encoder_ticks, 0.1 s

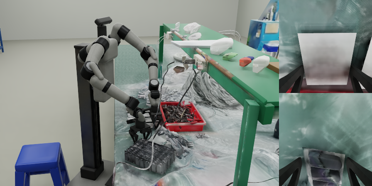R joints -33 65 -53 -90 -50 -35 -49, 377 -325 12, 0 0 -100, 53 85 0, 68. L joints -58 -3 -92 -66 -21 7 -60, 393 -102 18, 0 1 -100, -49 87 1, 69. Camera 900 -1702 840, -34 88 -34, 93 36 0
1670,2790,1443,1028,1482,1654,1494,68,1390,2017,1002,1302,1805,2128,1365,69

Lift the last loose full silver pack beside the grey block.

1672,2789,1444,1028,1478,1649,1500,60,1392,2019,1004,1302,1807,2121,1368,70
